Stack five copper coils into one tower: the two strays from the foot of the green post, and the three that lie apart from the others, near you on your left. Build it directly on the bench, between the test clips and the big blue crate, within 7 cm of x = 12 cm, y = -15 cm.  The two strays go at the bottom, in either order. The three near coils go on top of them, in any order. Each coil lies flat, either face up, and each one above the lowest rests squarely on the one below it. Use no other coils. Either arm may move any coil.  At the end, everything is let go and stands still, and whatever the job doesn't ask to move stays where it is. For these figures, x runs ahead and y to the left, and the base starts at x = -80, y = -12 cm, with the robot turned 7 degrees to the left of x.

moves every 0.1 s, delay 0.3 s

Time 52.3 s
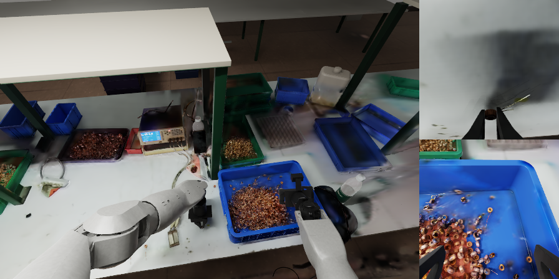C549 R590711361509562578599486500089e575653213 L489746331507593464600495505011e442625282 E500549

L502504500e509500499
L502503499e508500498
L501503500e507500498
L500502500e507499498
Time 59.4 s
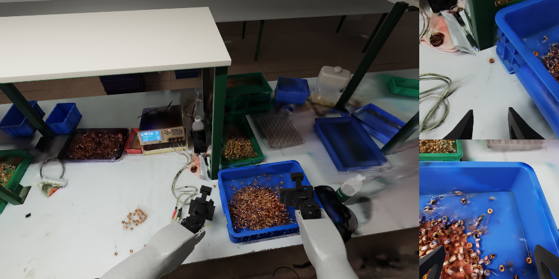C549 R590710361509562578599486500089e575653213 L495720353523560577595503470033e421644233 E500549

L491504499e539515469
L493506496e541513470
L494507495e543512472
L494505497e518505487
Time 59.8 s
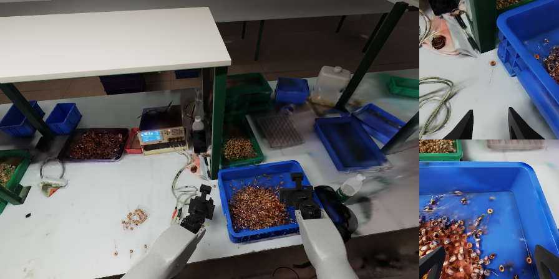C549 R590710361509562578599486500089e575653213 L495718354522559577595503470033e431649224 E500549

L493504498e518505489
L488501503e502502497
L483499507500497502500e514504493
L502501499e500501500
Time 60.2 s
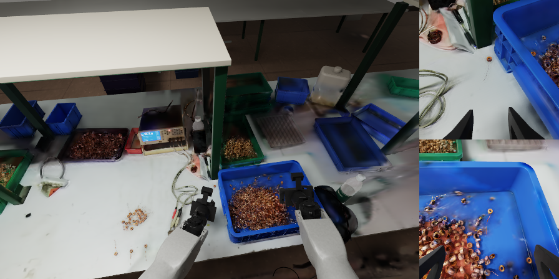C549 R590710361509562578599486500089e575653213 L499721351525561575594501467033e440652218 E500549

L500503498e512503494
L507504495e496500501
L492501502500497501500e507502496
L498500502e493500504
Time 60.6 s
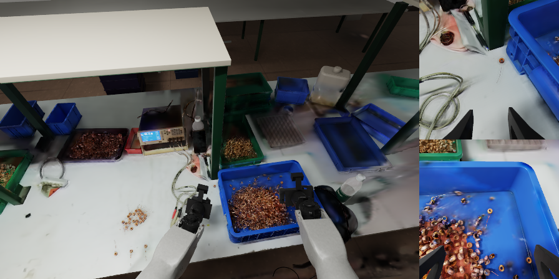C549 R590710361509562578599486500089e575653213 L494720354521561576596503471033e441652217 E500549

L492499505e506502498
L506501499e494500504
L498501500e507502496
L505504496e493500501
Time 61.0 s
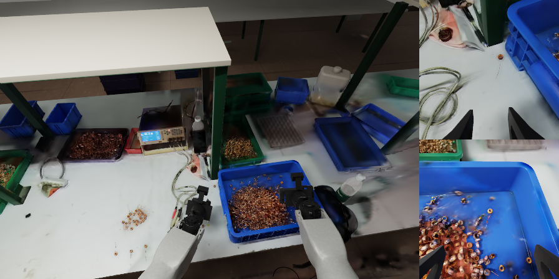C549 R590710361509562578599486500089e575653213 L494720353523561576595503468033e442652216 E500549

L494501501e506502496
L503501499e493500503
L494499504e506502498
L505502498e494500503
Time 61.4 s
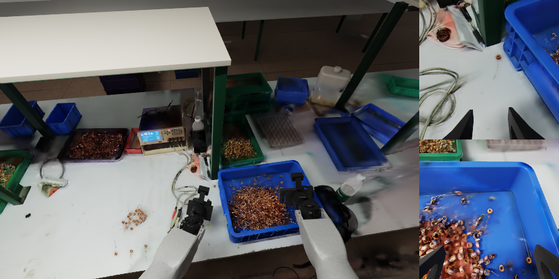C549 R590710361509562578599486500089e575653213 L495721352524562575595503468033e442652216 E500549

L496500502e507502497
L505503497e493500502
L495501501e506502497
L504501499e493500503
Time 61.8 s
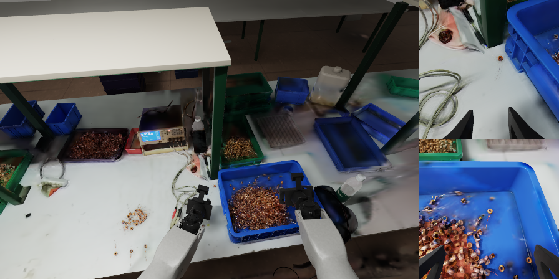C549 R590710361509562578599486500089e575653213 L495720353523561575595503468033e442652217 E500549

L495500503e507502497
L505502498e494500503
L496500502e507502496
L505503497e493500502
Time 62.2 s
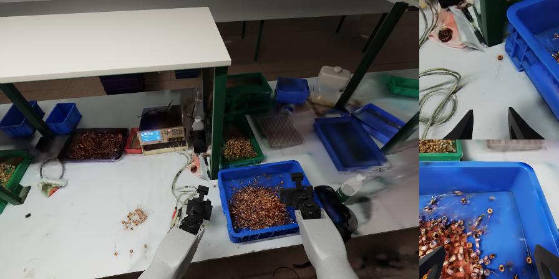C549 R590710361509562578599486500089e575653213 L495720353524561575595503468033e442652216 E500549

L495501502e506502497
L504502498e493500502
L494500503e506502497
L505502497e493500502
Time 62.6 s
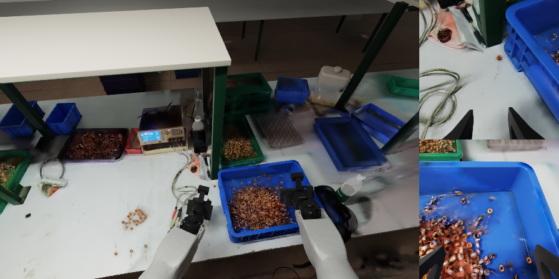C549 R590710361509562578599486500089e575653213 L494720353521561576596503471033e442652217 E500549

L496500502e506502496
L505502497e493500502
L495500502e506502497
L504502498e493500502
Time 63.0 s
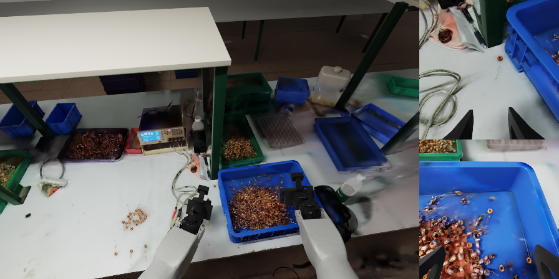C549 R590710361509562578599486500089e575653213 L494720353521561576596503471033e442652217 E500549

L495501502e507502497
L505502498e493500502
L496500502e506502497
L504502498e493500502
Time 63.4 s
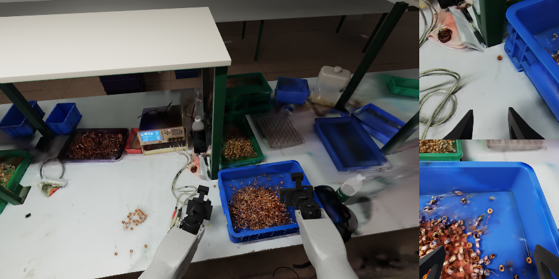C549 R590710361509562578599486500089e575653213 L493720353521561576596503471033e442652217 E500549

L494501502e506502496
L504502497e493500502
L496500502e507502497
L504503498e494500502
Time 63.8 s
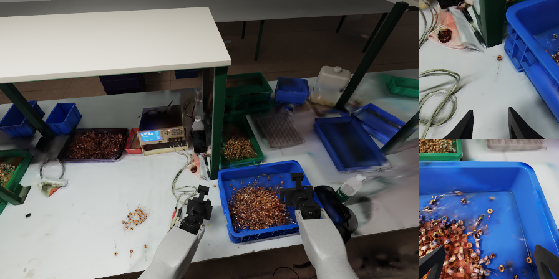C549 R590710361509562578599486500089e575653213 L495720353523561575595503468033e442652217 E500549

L495500503e506502497
L505501498
L495500502
L506503496
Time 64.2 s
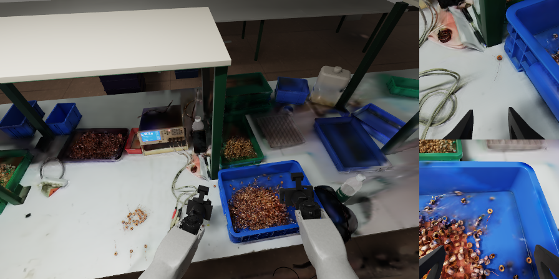C549 R590710361509562578599486500089e575653213 L494720353521561576596503471033e442652216 E500549

L502503498
L498502500
L497500501
hold
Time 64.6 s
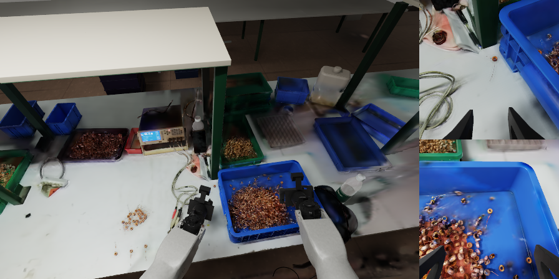C549 R590710361509562578599486500089e575653213 L494720353521561576595503471033e443652216 E500549

L501502499
hold
hold
hold
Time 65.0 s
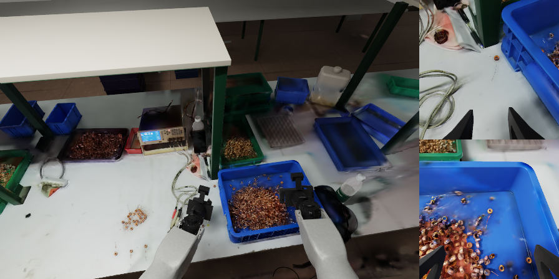C549 R590710361509562578599486500089e575653213 L493720353521561576596504471033e443652216 E500549

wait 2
Le487499506
Le500501500
L498500501e491499504
L492499504501497500500e504502499
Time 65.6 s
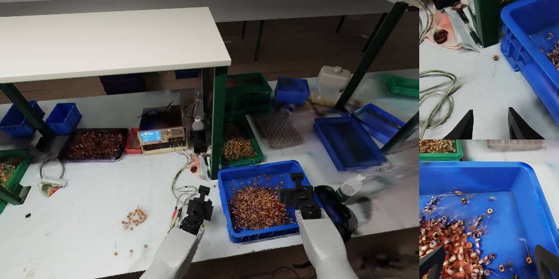C549 R590710361509562578599486500089e575653213 L494721352521562576596502471033e443652216 E500549

L506502497e491499504
L498502500e506502497
L505503497e493500502
L494500503e506502497
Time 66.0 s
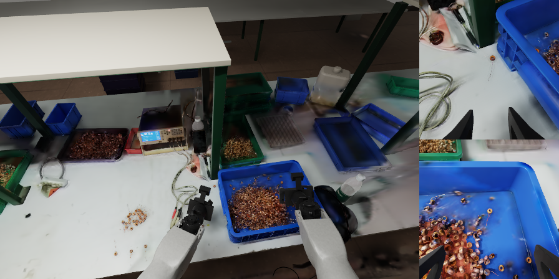C549 R590710361509562578599486500089e575653213 L492720354519561577596504473033e442652217 E500549

L504501499e493500504
L495500502e506502497
L505503497e493500502
L495501501e507502497
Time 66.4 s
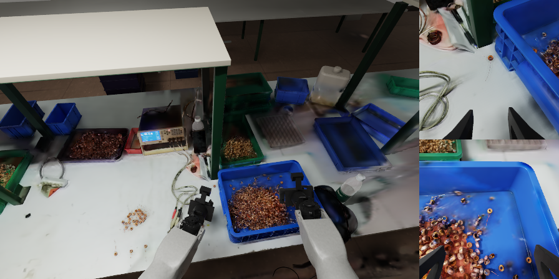C549 R590710361509562578599486500089e575653213 L493720353521561576596503471033e442652217 E500549

L505502498e494500503
L495500503e507502498
L505502498e493500503
L495500502e506502497
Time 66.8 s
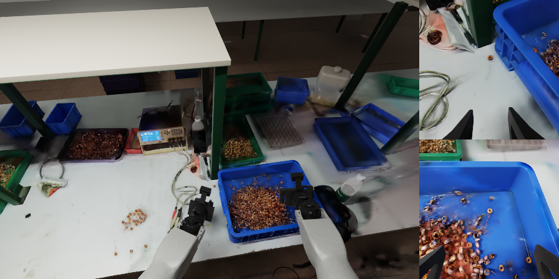C549 R590710361509562578599486500089e575653213 L492720353519561577596503474033e442652217 E500549

L505502497e493500502
L495501502e507502497
L505502498e494500503
L495500503e506502497
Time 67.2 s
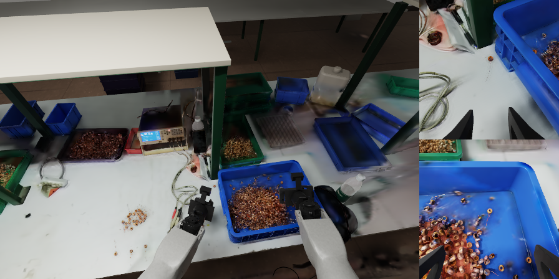C549 R590710361509562578599486500089e575653213 L492720354519561577596503474033e442652217 E500549

L504502498e493500503
L494500502e506502497
L504502497e493500502
L496501501e507502497
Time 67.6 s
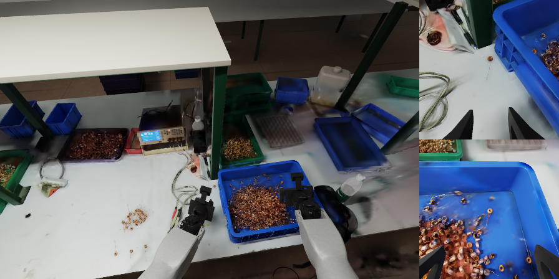C549 R590710361509562578599486500089e575653213 L494720353522561576596503471033e442652217 E500549

L505503497e494500503
L496500502e507502497
L504501499e493500503
L494500503e506502498
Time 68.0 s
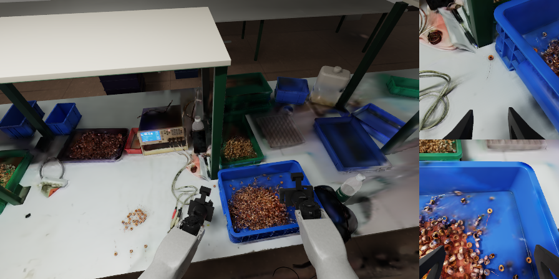C549 R590710361509562578599486500089e575653213 L492720353519561577596503473033e441652217 E500549

L505502498e493500503
L495500502e507502497
L505502497e494500502
L495501502e507502497
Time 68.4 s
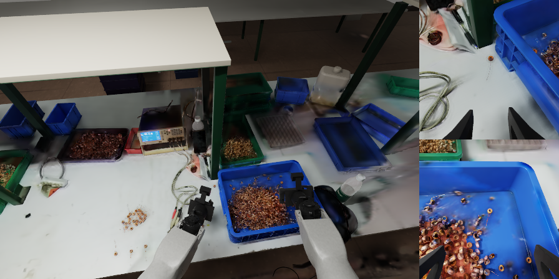C549 R590710361509562578599486500089e575653213 L492720354519561577596504474033e441652217 E500549

L505503498e493500503
L495500503e506502498
L504501498e493500503
L494501502e506502497
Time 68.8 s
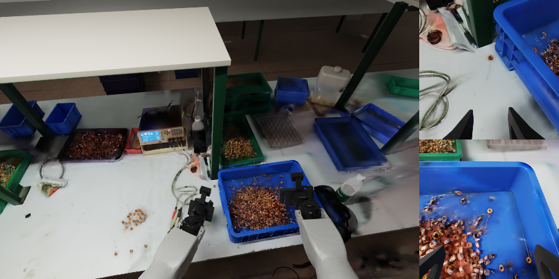C549 R590710361509562578599486500089e575653213 L492720353519561577596503473033e442652216 E500549

L505503496e494500502
L496500502e507502497
L505502498e494500503
L495500503e506502498
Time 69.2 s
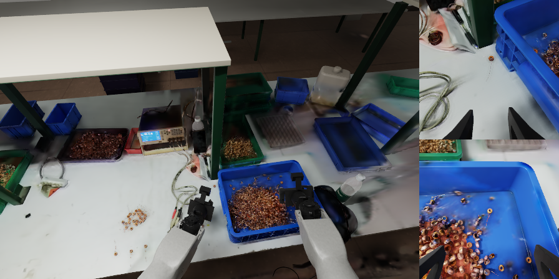C549 R590710361509562578599486500089e575653213 L492720354519561577596503473033e441652217 E500549

L504502498e493500503
L495500502e506502497
L505503497e494500502
L495501502e507502497
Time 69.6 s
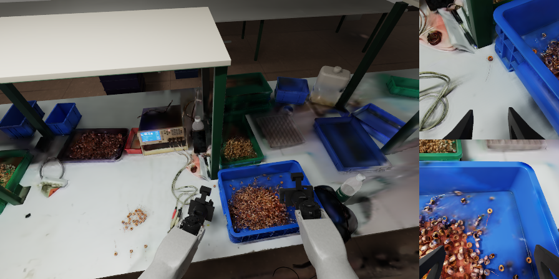C549 R590710361509562578599486500089e575653213 L494720353521561576596503471033e442652217 E500549

L505502498e494500503
L495500502e506502497
L504502498e493500503
L495500502e506502497
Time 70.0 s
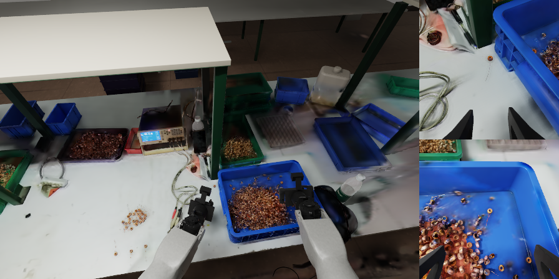C549 R590710361509562578599486500089e575653213 L492720354519561577596503473033e442652217 E500549

L505502497e494500502
L495500502e507502497
L505502497e493500503
L495500502e506502497
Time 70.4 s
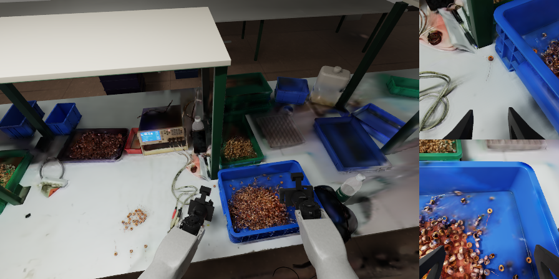C549 R590710361509562578599486500089e575653213 L494720353521561576596503471033e441652217 E500549

L504502498e493500503
L494500503e507502497
L506502498e494500503
L496501502e507502497
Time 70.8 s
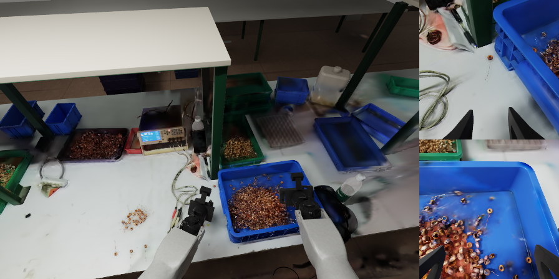C549 R590710361509562578599486500089e575653213 L493720353521561576596503471033e441652217 E500549

L505502497e493500503
L494500502e506502497
L503503498e493500503
L495500503e507502498
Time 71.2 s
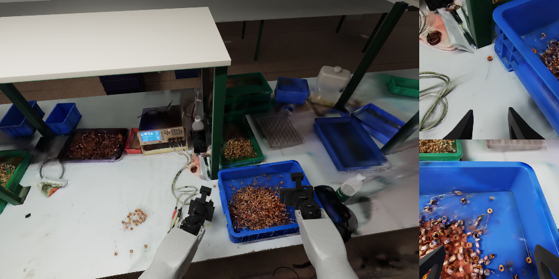C549 R590710361509562578599486500089e575653213 L494720353522561576596503471033e442652217 E500549

L506501498
L496500502
L506504496
L501503498
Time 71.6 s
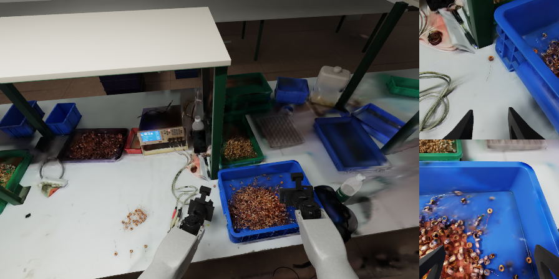C549 R590710361509562578599486500089e575653213 L492719355520560577596504472033e442652216 E500549

L497501501
L497500502
hold
hold
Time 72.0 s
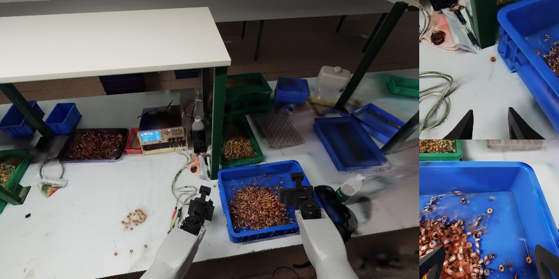C549 R590710361509562578599486500089e575653213 L494720353522561576596503471033e443652216 E500549

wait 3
L504507511501501499495
L507514523503503499495
L507516533504503499495
L508511540505503498500
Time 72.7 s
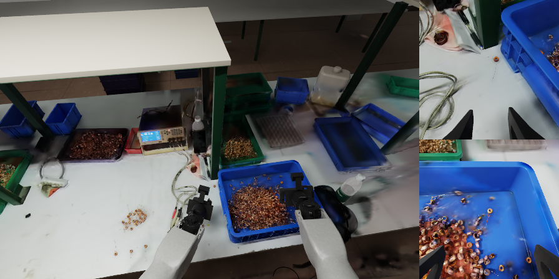C549 R590710361509562578599486500089e575653213 L493721354522561576596503471032e444652217 E500549

L509511538504503498500
L508513536504502498500
L509514532504502498500
L509514526503502499500
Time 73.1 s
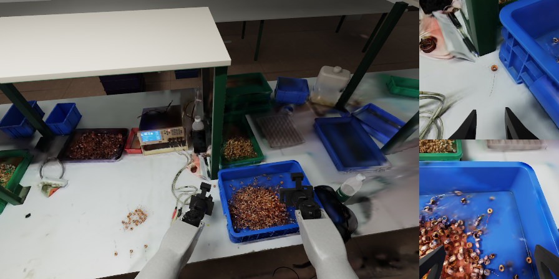C549 R590710361509562578599486500089e575653213 L496728364527557578594502466027e448651228 E500549

L508510521
L507508517
L506507514
L506507510
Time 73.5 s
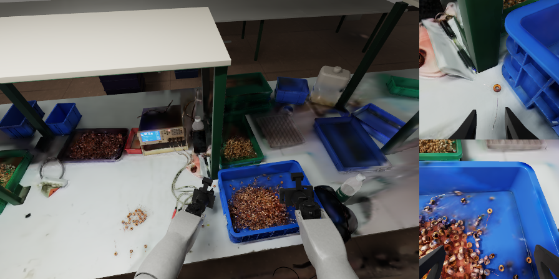C549 R590710361509562578599486500089e575653213 L499735375530554579593502464027e456648243 E500549

L505505508
L504504507
L503504507
L503504507
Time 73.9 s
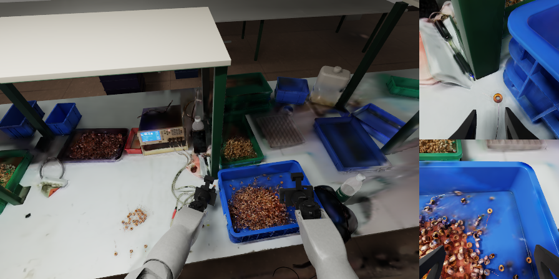C549 R590710361509562578599486500089e575653213 L501738378530553579593502464027e460646249 E500549

L504504507
L504501507
L503499505
L502499503
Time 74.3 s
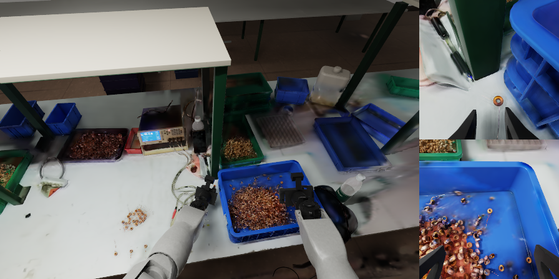C549 R590710361509562578599486500089e575653213 L501740380530554579593502464027e463644253 E500549

hold
hold
hold
hold
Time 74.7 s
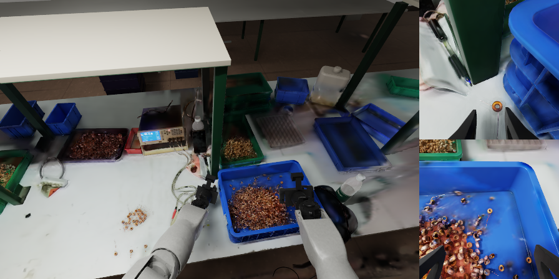C549 R590710361509562578599486500089e575653213 L502741381530553579593502464027e465643256 E500549

hold
hold
hold
hold
L502503502500501500500
